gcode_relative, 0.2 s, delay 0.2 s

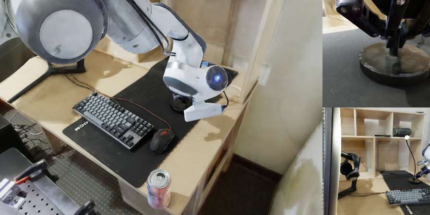R 732 -118 49, 45 53 -72, 77 -64 1, 15. Camera 88 -468 616, 61 45 -65, 59 -81 -1

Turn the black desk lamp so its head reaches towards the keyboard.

G91 G1 X-0.1 Y-0.2 Z0.0 A-0.1 B0.1 C7.3 S0.2
